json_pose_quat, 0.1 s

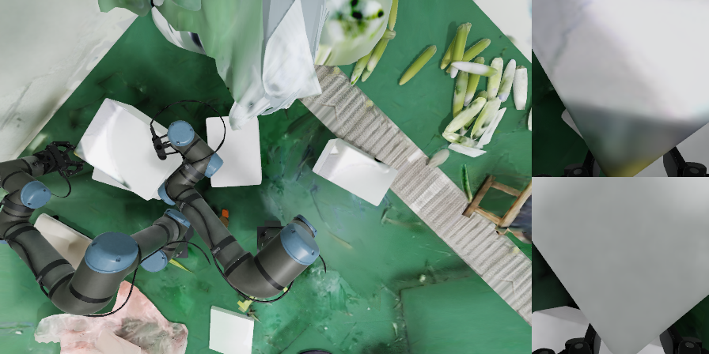R 459 131 446, -12 31 -94, 94 33 -1, 52. L 425 530 443, 21 -35 -91, -91 -40 -6, 56. Camera 452 -213 1565, -10 0 -99, 1 -100 0
{"right": {"position": [0.459, 0.131, 0.446], "rotation": [0.142, -0.570, -0.804, -0.091], "gripper": 0.052}, "left": {"position": [0.425, 0.530, 0.443], "rotation": [0.091, 0.815, -0.540, 0.191], "gripper": 0.056}}

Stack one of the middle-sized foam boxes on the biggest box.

{"right": {"position": [0.459, 0.139, 0.450], "rotation": [0.148, -0.563, -0.807, -0.097], "gripper": 0.043}, "left": {"position": [0.424, 0.530, 0.444], "rotation": [0.093, 0.816, -0.537, 0.194], "gripper": 0.047}}
